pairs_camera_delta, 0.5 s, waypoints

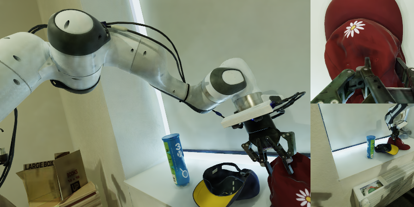R 338 183 477, 25 92 -32, -59 40 70, 43. Camera 354, -25 -97 2

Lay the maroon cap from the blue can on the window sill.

position x=+13 y=+3 z=+6 rotation rx=-0.4 ry=+0.0 rz=-2.6 grip=-39
